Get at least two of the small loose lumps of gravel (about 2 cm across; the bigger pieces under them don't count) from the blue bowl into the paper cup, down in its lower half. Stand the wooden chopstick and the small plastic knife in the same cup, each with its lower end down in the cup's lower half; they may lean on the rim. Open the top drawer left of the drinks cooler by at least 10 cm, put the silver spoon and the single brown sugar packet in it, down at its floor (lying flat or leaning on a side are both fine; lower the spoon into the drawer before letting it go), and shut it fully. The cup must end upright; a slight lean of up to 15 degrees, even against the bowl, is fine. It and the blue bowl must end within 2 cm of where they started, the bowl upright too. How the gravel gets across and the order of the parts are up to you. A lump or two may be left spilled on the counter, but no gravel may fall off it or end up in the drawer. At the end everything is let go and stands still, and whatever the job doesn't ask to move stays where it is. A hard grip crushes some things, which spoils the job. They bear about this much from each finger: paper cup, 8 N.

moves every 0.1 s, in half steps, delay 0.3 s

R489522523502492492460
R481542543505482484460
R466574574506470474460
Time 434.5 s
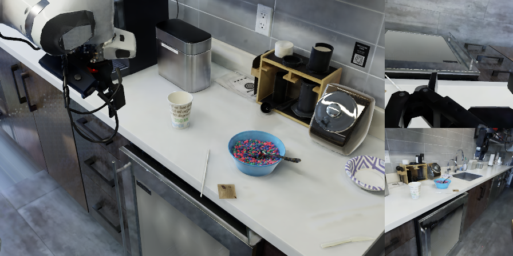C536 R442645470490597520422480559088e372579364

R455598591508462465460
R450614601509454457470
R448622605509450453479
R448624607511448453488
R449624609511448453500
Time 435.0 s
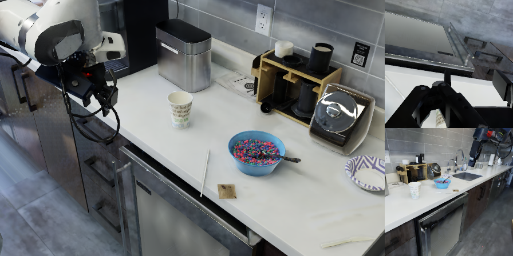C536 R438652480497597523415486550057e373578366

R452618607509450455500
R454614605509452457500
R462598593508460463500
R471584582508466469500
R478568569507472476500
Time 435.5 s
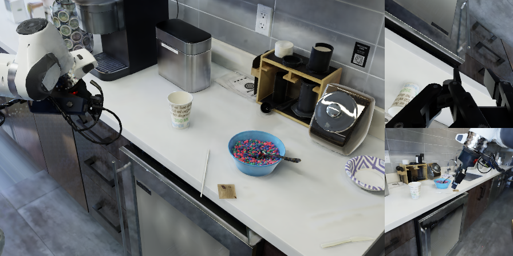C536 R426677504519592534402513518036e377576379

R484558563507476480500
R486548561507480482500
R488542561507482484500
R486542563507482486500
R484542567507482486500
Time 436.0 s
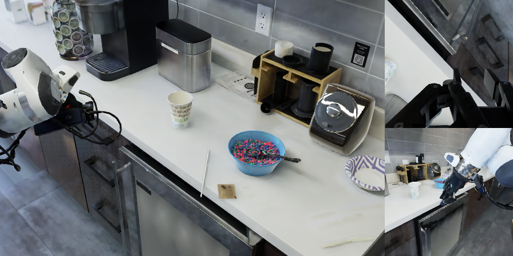C536 R419692517528586542406533497036e382576397

R482544571509480485500
R482548573507480484500
R479560587509478477500
R472570600508474473500
R461590621510468467500
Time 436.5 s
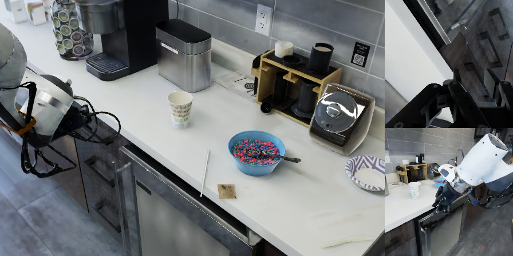C536 R415701526532581549411543486036e392579409

R454606635512462463500
R455620645512462459500
R457630649510462459500
R463634649508466459500
R471636646506468460500
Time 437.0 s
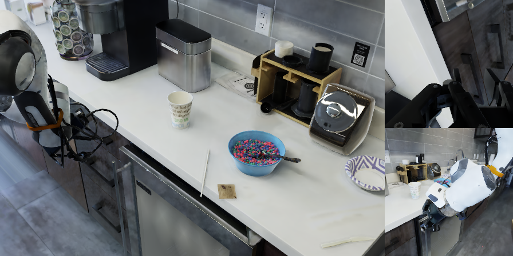C536 R409715541537571560427562471036e402589427

R484618625504474464500
R492598605502480468500
R500560570501488478500
R505528546501492486500
R508504528502494492500
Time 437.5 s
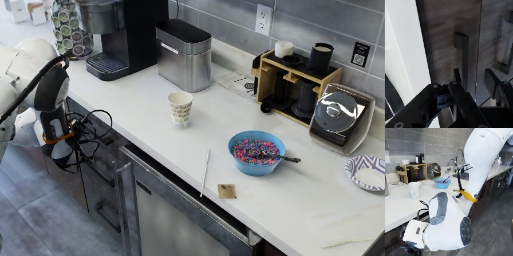C536 R401738564540559570450578462036e407611449

R509492517502496492500
R507492512502496494500
R504494508500496494500
R502496506
hold
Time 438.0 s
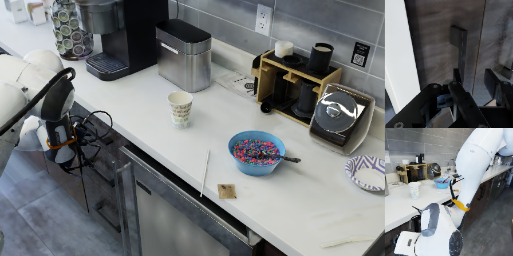C536 R401744570541557572456581461036e407620455

hold
hold
hold
hold
hold
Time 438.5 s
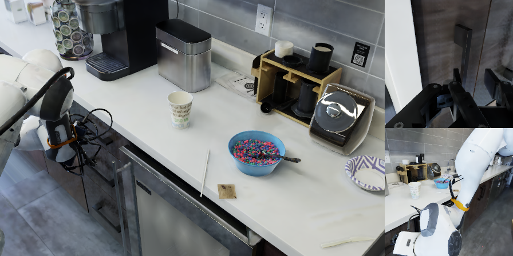C536 R402743571541556572459582460036e407620455

R507512520
R514526539
R522542563
R525560579500502502500
R527568579
R524570573
R515554551
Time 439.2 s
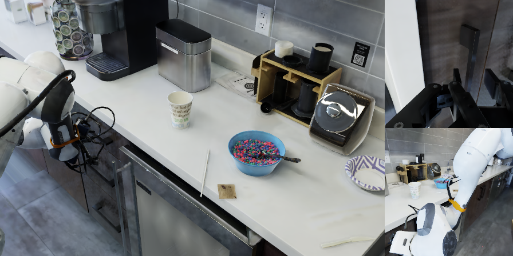C536 R404744576542555572460583461036e407623457

R508538534
R501522520
R497512510
R496508506498500504464
R498510502498500504464
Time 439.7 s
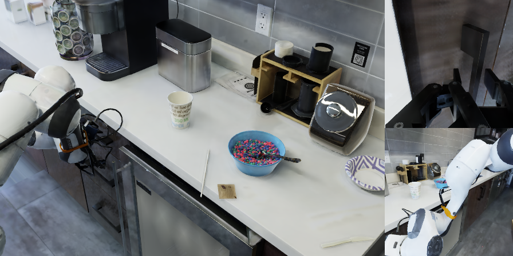C536 R409752585543554572460583461036e407635461

R500510500498500504467
R502508500498502502476
R506500504500502502486
R506498500500502502486
R485498481500502502486
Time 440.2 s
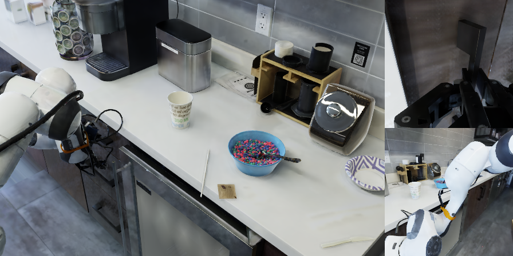C536 R407754586541556572459582460015e407637462

R466498464
R436498434
R404498406
R378498379
R361498364
R353498357
R351498355
R351498357
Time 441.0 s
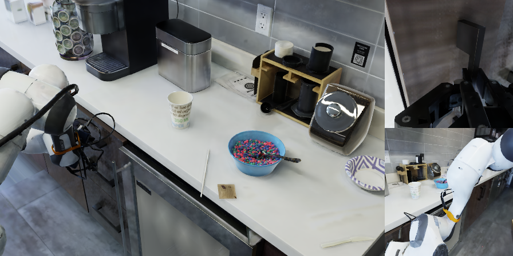C536 R400754579543554572459583462014e404632461

R355498359
R370498374
R385498389496498504490
R417498419
R442498443
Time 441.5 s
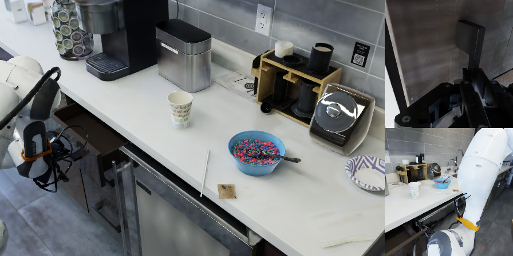C536 R382753562543554572459583462014e397624460

R462498462
R472500472
R474500474
R474500474
R474500474
